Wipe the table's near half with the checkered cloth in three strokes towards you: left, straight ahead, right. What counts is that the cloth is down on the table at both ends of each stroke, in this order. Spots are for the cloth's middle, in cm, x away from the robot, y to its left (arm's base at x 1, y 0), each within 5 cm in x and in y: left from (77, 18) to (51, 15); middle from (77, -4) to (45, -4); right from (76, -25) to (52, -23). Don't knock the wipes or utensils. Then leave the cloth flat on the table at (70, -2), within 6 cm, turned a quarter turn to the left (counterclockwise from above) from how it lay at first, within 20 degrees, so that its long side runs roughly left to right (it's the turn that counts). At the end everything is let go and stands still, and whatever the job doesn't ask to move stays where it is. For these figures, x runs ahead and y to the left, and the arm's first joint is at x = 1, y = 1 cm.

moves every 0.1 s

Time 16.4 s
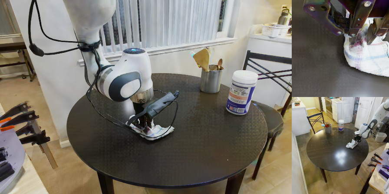C529 R501618392509598516430518431021e446464342

R593513525502499499490
R595517526502499498490
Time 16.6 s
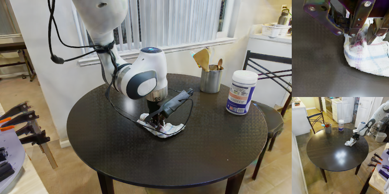C529 R514618396510598517431519430021e448471340

R594519526503500498490
R593521526503500498490
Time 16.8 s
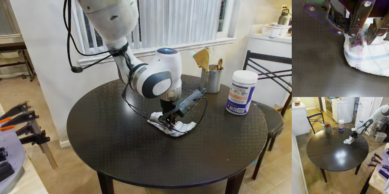C529 R527620399510598518432520430021e450480340

R579518523
R568514520
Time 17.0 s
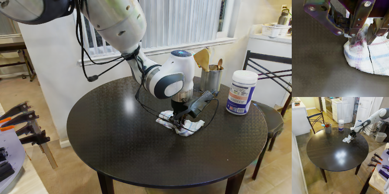C529 R535622401510598519432520430021e450488340

R551508515
R534505513
